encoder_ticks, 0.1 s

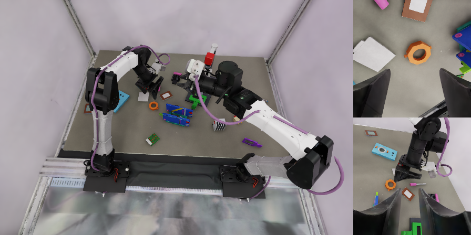R joints 40 67 60 -3 -24 -29, 272 -8 326, 41 90 -16, 86 -33 40, 27. L joints -16 125 106 -65 19 19, 387 149 79, 0 -35 -94, -59 -75 28, 78. Camera -192 -1 869, 49 1 -87, 4 -100 2
2507,2812,2731,2019,1769,1717,27,1869,3467,3256,1306,2269,2268,78

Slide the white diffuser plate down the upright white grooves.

2507,2823,2746,2024,1786,1720,27,1878,3448,3255,1339,2227,2138,78
